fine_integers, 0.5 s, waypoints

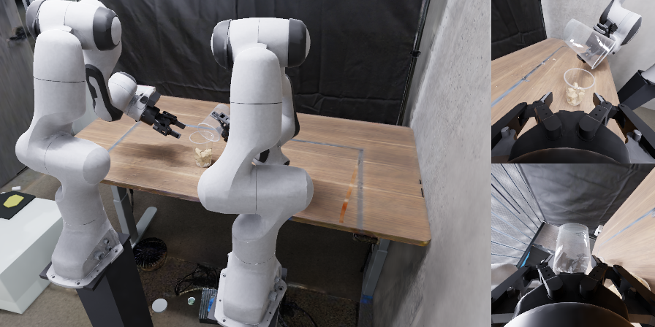R 501 19 199, 49 86 15, 36 -4 -93, 77. L 502 167 136, 12 -86 -49, -97 -21 13, 85. Camera -608 -390 863, 78 21 -59, 26 -97 0
50078,1940,19852,-14562,1278,-6980,7725,50227,16679,13578,17855,-13304,9144,8491

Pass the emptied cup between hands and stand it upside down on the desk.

46874,-877,18653,-14955,3619,-6525,7700,49906,12204,20709,22434,-11978,5322,8489
